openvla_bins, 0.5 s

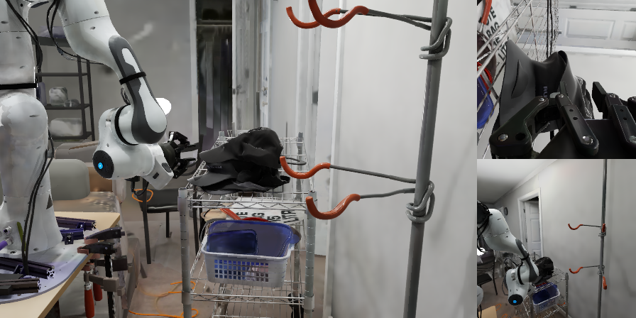R -143 -20 1387, 53 -9 85, 3 -99 -13, 36. Camera 417, 0 -97 -23

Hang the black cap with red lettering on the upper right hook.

140 131 146 128 125 127 106
